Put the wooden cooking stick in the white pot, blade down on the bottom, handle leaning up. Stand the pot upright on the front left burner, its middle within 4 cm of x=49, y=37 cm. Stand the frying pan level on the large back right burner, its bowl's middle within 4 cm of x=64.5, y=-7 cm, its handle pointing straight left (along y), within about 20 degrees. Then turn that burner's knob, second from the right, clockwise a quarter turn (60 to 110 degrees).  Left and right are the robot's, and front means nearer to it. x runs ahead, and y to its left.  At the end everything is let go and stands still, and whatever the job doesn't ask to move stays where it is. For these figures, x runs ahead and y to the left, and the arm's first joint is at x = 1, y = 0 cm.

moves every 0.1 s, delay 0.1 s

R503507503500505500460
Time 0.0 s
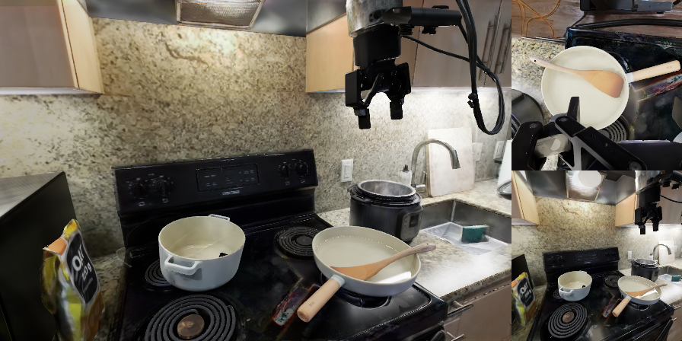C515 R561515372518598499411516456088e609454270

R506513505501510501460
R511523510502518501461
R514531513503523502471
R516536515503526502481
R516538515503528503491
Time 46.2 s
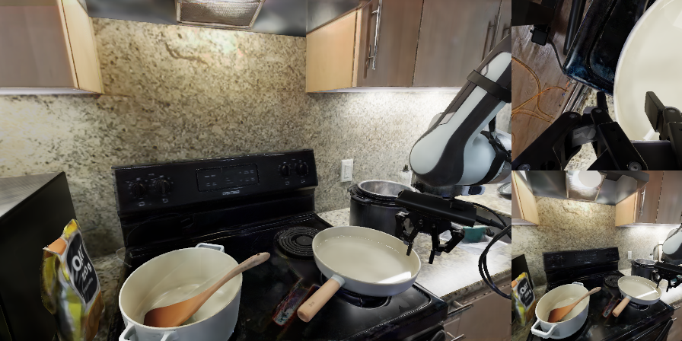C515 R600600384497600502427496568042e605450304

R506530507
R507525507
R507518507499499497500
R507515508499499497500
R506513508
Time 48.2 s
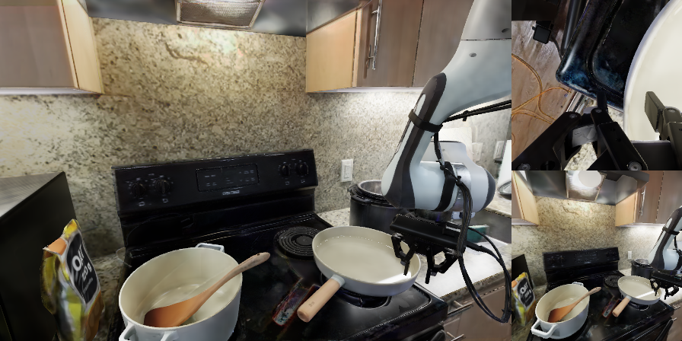C515 R602613386499600501426499567042e592454324

hold
R499498499
R499498499
R499498499
R499498499
R499498499
R499498499
R499498499
hold
R499499498
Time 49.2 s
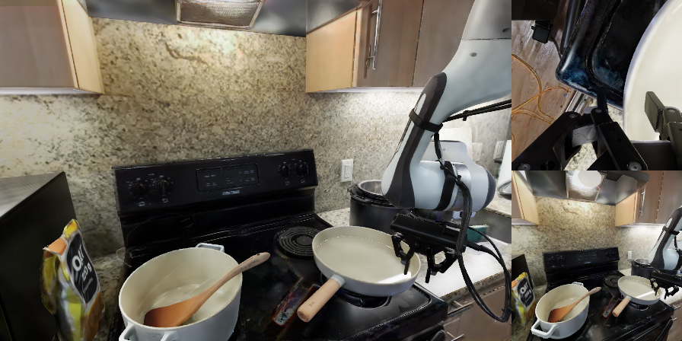C515 R601612386499600501426498567042e592454323

R500500498
R500500497
R500501497
hold
hold
hold
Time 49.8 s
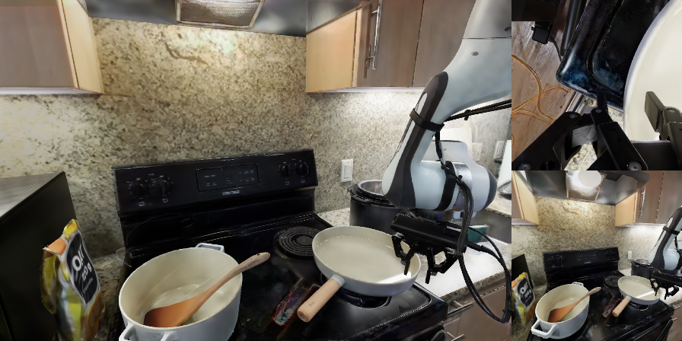C515 R601612386499600501426498567042e593453323

hold
hold
R501500501500500500460
R501500501500500500460
R501500501500500500461
R500500501500500500471
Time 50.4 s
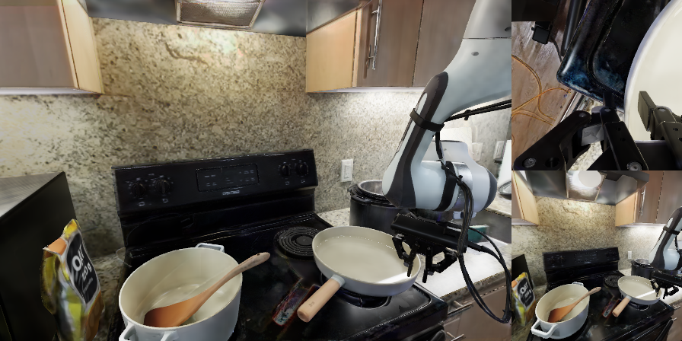C515 R601612386499600501426498567019e593453323

R500500501500500500481
R500500501500500500490
R500500501500500500490
R500500501500500500490
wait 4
R498493502
R497487504
R489486510500503501490
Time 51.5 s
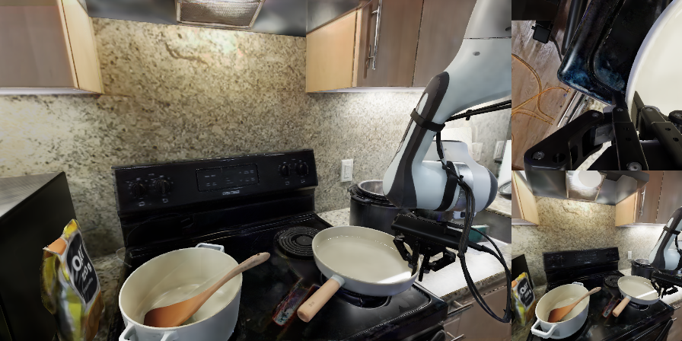C515 R602611386500600501424499566010e593453322

R480486515500506502490
R471489522500507502490
R465491528500508501490
R461493532500509501491
R460496533500509500491
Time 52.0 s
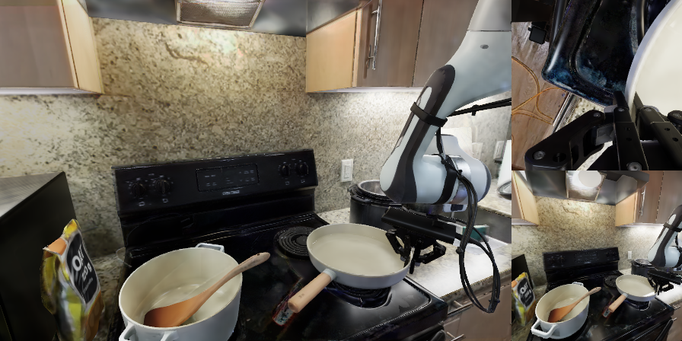C515 R595608391498600502428498569008e593453321

R461499533500510500492
R462502532499510499493
R462504530498511499493
R462505528498511499493
R461505527498511499493
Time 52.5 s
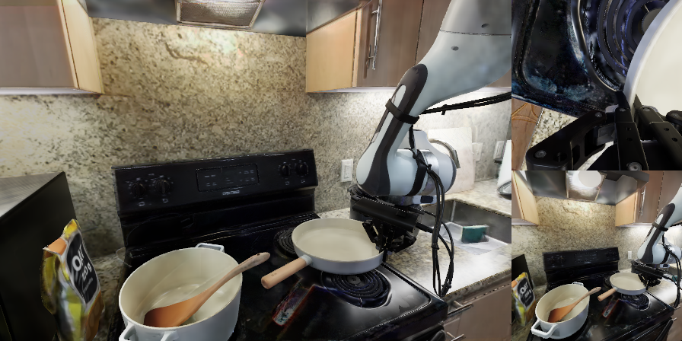C515 R583607401498600504435496576007e587454324

R461506526498511499493
R460506526497511500493
R460506525497511500493
R460506525497511500493
R462506522497511499494
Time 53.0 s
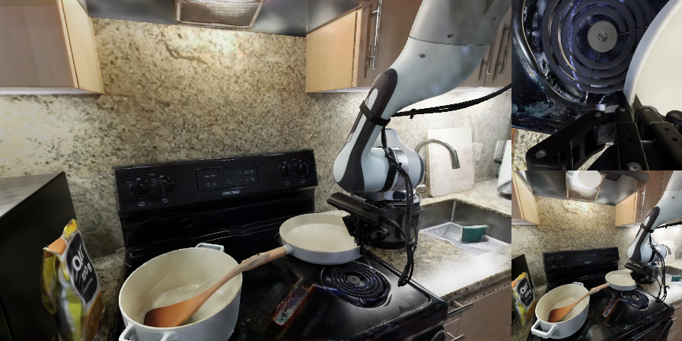C515 R572607409498600504444496583007e581457329

R468506518497509499493
R472508514497508499493
R475509511497507500493
R478509509497506500493
R480509508497506500493
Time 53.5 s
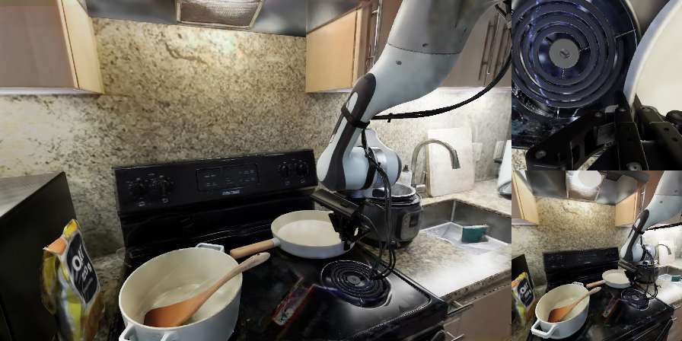C515 R564607414499600504450496586007e576460332

R482508506497505500493
R484510504497504500493
R486513502497504499493
R487515501497503499493
R488516499497503499493
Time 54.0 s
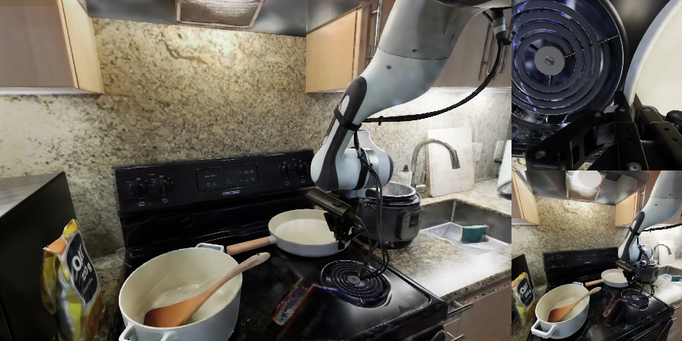C515 R562608417499600504452496588007e574461333

R489515498497503500493
R490513498497503500493
R490510499498502500492
R491509499
R491509499
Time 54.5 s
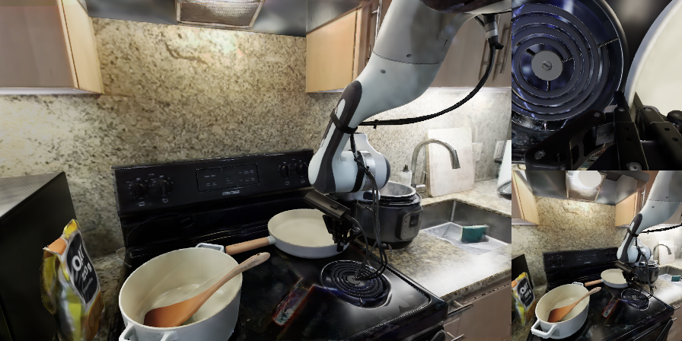C515 R561610416499600503453496588008e573462335

R491509499
R492508499
R494506499
R496503499
R498503498
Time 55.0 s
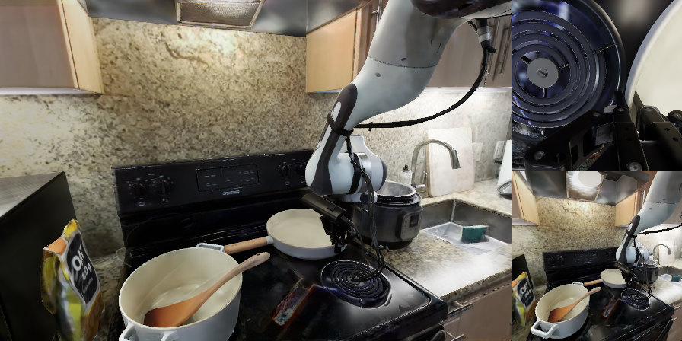C515 R559611417499600503454497589009e572463335

R499503497
R499503497
R499503497
R500503497499500499525
R500503497499500499525
R500503497499500499525
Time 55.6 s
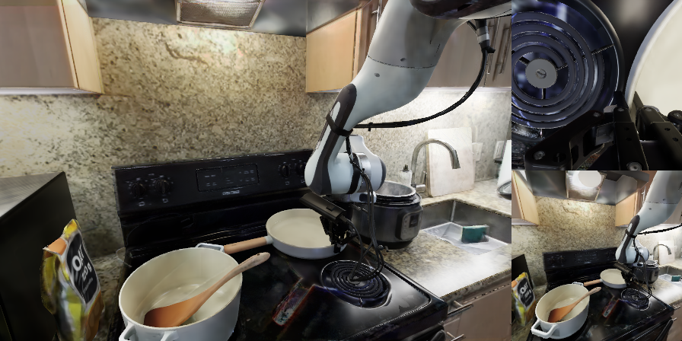C515 R559612417499600502454497589018e571464336

R500502498499500499520
R502500499500500500511
R503497500
R503496500
R503495500
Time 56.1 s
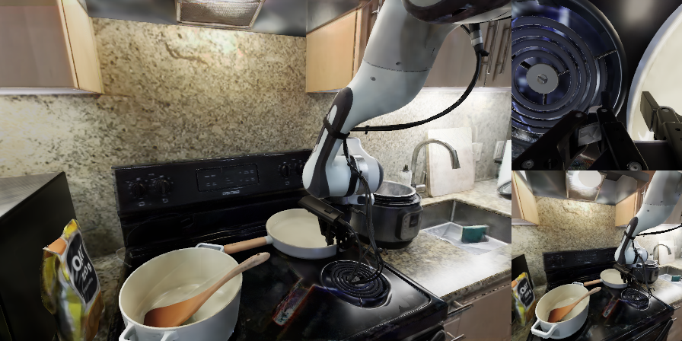C515 R558613416500600501454499589034e570464336

R503496500
R503496500
R502496500
R501496499
R501498498
R501490497
